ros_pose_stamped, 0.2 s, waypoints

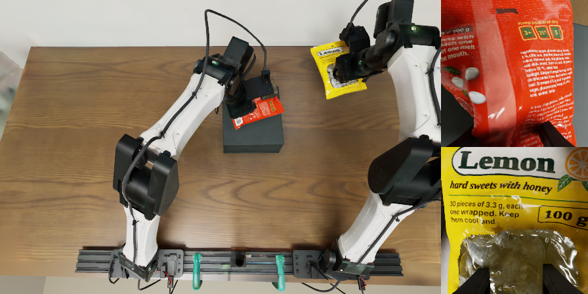R 504 -290 192, 39 10 -91, 25 -97 0, 34. L 424 -31 145, 17 -41 -89, -96 -28 -5, 31. Camera 68 35 794, 34 2 -94, 1 -100 -2
right_pose: {position: {x: 0.5036, y: -0.2895, z: 0.1918}, orientation: {x: -0.971, y: -0.121, z: -0.206, w: 0.028}}
right_gripper: {position: 0.0339}
left_pose: {position: {x: 0.4235, y: -0.0309, z: 0.1453}, orientation: {x: 0.774, y: -0.589, z: 0.199, w: 0.116}}
left_gripper: {position: 0.0315}

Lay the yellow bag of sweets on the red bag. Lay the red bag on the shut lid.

right_pose: {position: {x: 0.5027, y: -0.2897, z: 0.1909}, orientation: {x: -0.971, y: -0.120, z: -0.206, w: 0.028}}
right_gripper: {position: 0.0246}
left_pose: {position: {x: 0.4189, y: -0.0273, z: 0.1159}, orientation: {x: 0.783, y: -0.587, z: 0.166, w: 0.122}}
left_gripper: {position: 0.0218}
